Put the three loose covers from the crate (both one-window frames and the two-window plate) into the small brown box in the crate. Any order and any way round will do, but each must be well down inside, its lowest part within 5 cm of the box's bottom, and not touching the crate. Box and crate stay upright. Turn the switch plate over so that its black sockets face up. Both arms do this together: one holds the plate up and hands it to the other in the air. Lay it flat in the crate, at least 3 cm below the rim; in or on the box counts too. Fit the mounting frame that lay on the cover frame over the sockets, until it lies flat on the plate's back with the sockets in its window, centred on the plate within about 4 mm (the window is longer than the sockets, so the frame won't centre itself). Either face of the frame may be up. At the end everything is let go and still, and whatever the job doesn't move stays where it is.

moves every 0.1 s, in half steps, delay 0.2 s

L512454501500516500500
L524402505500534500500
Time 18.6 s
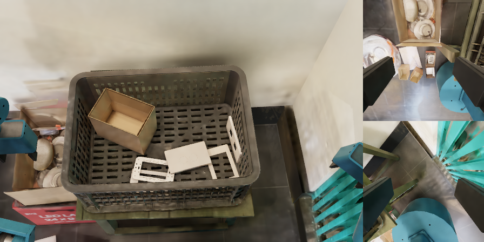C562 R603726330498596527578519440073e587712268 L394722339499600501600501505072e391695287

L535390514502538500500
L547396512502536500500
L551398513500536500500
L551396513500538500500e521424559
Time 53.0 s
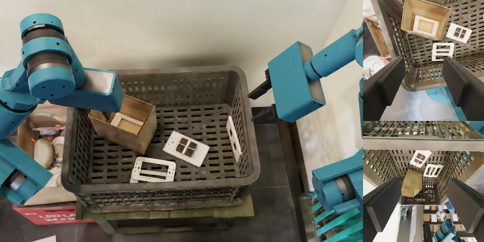C562 R538683355445584497505499400054e594677313 L454678347503599513599499485046e410660314

L568680493494496500500e535610440
L569688479e538612428
L566680467500502502500e536602422
L558658461504506504500e532586424
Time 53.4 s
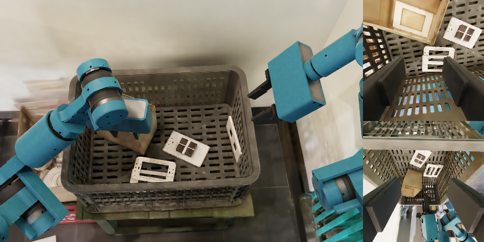C562 R538683355445584497505499400054e594677313 L469714347504599511599497489046e415679303

L544620462504508504500e527564437
L525570473e516538461
L509526486e507514484
L502504496
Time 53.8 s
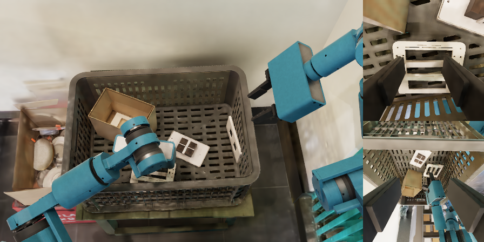C562 R538683355445584497505499400054e594677313 L478740340502599513599500484046e421693291

hold
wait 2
L502512500504502498500
L504524500506502498500
L500518496
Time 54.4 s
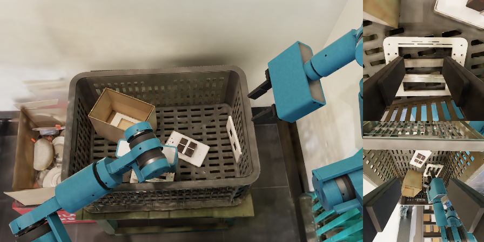C562 R538683355445584497505499400054e594677313 L480741340503599514599499484046e421695289

L498514498
L500520500
L500514500500500500524e509510486
L500502500500500500524e509508488
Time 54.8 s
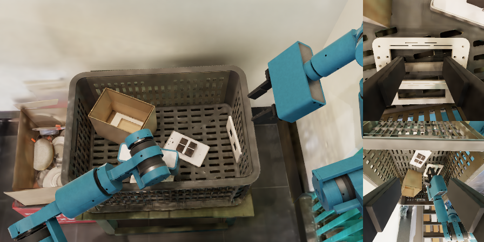C562 R538683355445584497505499400054e594677313 L480745339504599516599499483046e421697287

L502500498500500500512
L500500500500500500509
L500500500500500500509
L500500500500500500509
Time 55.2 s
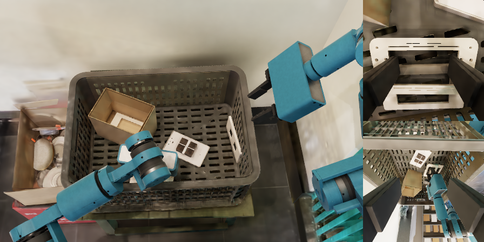C562 R538683355445584497505499400054e594677313 L479745339503599516599500483060e422697287

L500480498500500500509
L500460500500500500509
L502426502500500500509
L502398502500500500509
L504388504502500498509
L502390502502500498509
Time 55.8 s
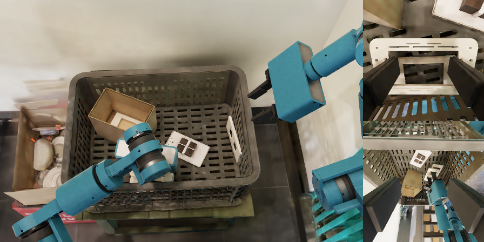C562 R538683355445584497505499400054e594677313 L479731339502599515599500483060e424693290

L502390502500500498509
L504388504500500498509e516434549
L504436504502500500509e502456534
L500484504502500500509
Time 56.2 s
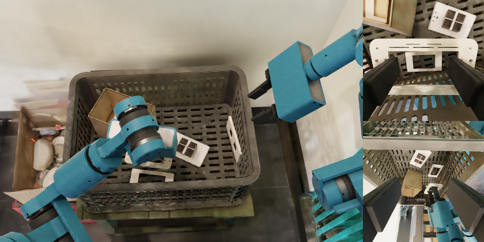C562 R538683355445584497505499400054e595677313 L479707339503599514599499483060e429684297

L500500500500500500509
L500500500500500500509
L500500500500500500509
L506508504502502500509e500502498
L523528515504504496509e500510492
L541552528506510494509e501518486
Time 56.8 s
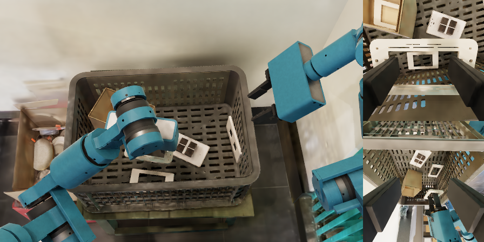C562 R538683355445584497505499400054e595677313 L481706341505598517598499482060e430681299

L550572539508514494509e501524480
L554584545512516495509e499530476
L552588545516520495509e499532474
L548588540518522497509e499532474
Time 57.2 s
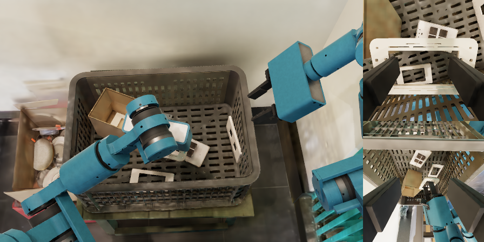C562 R538683355445584497505499400054e595677313 L492719349511597523596496472060e430685296

L539580530516520501509e499526476
L527562519512516501509e501520482
L515536511508510500509e501512488
L506514504502504500509e502504496
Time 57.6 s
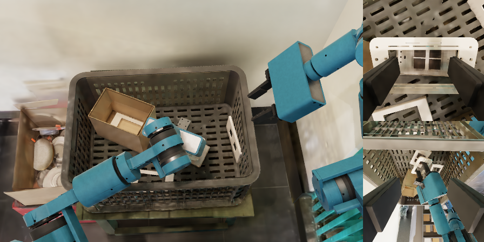C562 R538683355445584497505499400054e595677313 L501736356517593533590498457060e430690291

L502502500500500500509
L500500500500500500509
L500500500500500500509
L500500500500500500509
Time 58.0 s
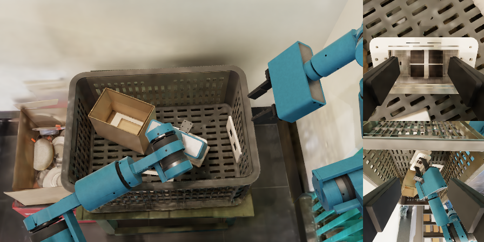C562 R538683355445584497505499400054e595677313 L501738357517592534590500456060e430692290

L502508498500500500509
L504516496498500502509
L502512496498500502509
L502508500500500500509
L500514500500500500509
L498512500500500500509
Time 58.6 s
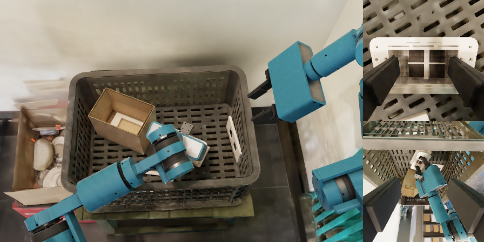C562 R538683355445584497505499400054e595677313 L501741356516593533590500456060e430692290

L502506504498500500509
L506502508498500502509e518492501
L504500508498500502509e516494501
L504502506494500502509
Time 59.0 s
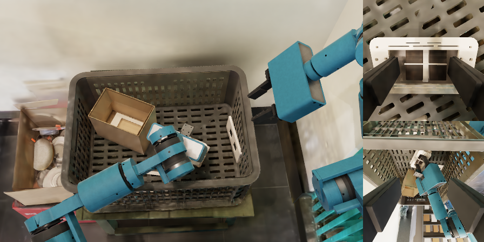C562 R538683355445584497505499400054e595677313 L502743357516593532590500456060e432691290

L504502508490500505509
L504500508490500505509
L504500508492500504509
L504502506492500504509
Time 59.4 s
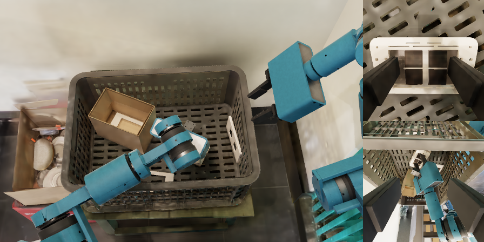C562 R538683355445584497505499400054e595677313 L502743359513596526590500456060e435688292

L504498504496500502509
L502500504496500502509e501478518
L502504502494500504509e505472522
L500500506494500506509
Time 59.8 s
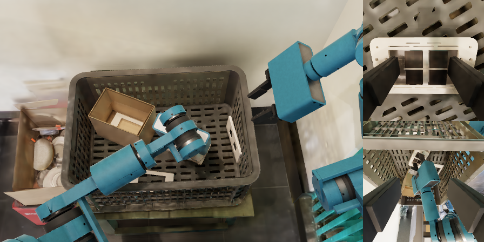C562 R538683355445584497505499400054e595677313 L503744359512597521590499456060e438683295

L500502504494500504509
L502502504494500504509
L500502504494500504509
L498500506494500504509
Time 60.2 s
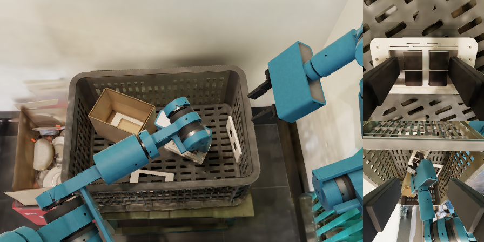C562 R538683355445584497505499400054e595677313 L503745360508598516590499456060e439676300

L502500504494500504509
L500498506498500502509
L498500504500500502509
L498504500500500500509
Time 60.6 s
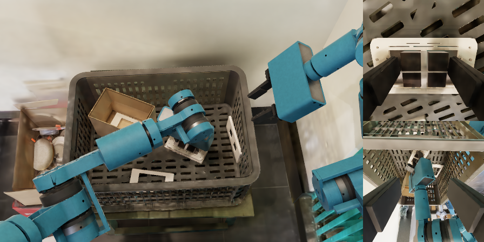C562 R538683355445584497505499400054e595677313 L503744361506599512590500456060e440669304

L498504500500500500509
L500504498500500500509
L500502500500500500509
L500502500500500500509
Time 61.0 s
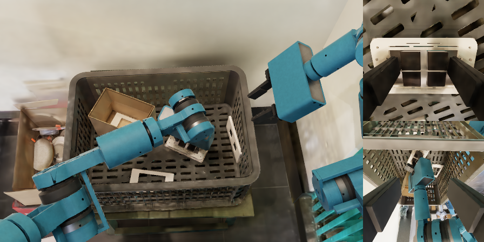C562 R538683355445584497505499400054e595677313 L504745360506599512590500456060e440668305

L500500500500500500509
L500500500500500500509
L500500500500500500509
L500500500500500500496
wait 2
